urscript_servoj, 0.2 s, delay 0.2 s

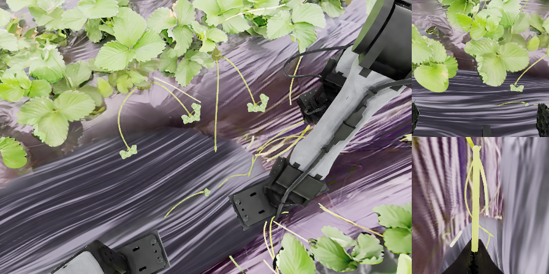R joints -54 121 43 -13 0 36, 151 -405 380, -2 0 -100, -100 1 2, 2. L joints 12 78 98 -84 6 10, 278 234 806, 46 0 -89, 1 -100 1, 94. Camera -8 -16 1127, 30 -12 -95, -41 -91 -1
servoj([-0.9401, 2.1061, 0.7546, -0.2293, 0.0069, 0.6305]) # right
rq_move(251) # right
servoj([0.2105, 1.3549, 1.7155, -1.4606, 0.1001, 0.1675]) # left
rq_move(0) # left

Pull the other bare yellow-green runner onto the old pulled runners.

servoj([-0.9528, 2.4024, 0.7945, 0.0059, -0.0231, 0.6005]) # right
rq_move(255) # right
